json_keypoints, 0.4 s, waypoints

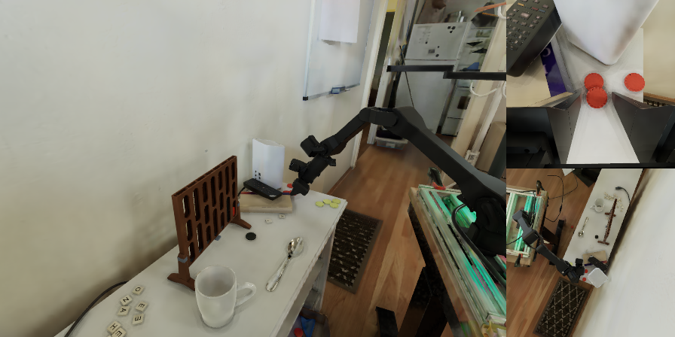R 476 -311 18, 54 -1 -84, -3 -100 0, 45. Camera 330 565 502, 32 -86 -41, -94 -35 1
{"arm": {"points": [410.8, -309.3, 119.0, 476.8, -278.3, 18.3, 475.2, -343.7, 18.4]}}

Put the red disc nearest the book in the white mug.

{"arm": {"points": [410.7, -308.7, 112.7, 476.3, -277.4, 11.8, 474.6, -343.3, 11.7]}}
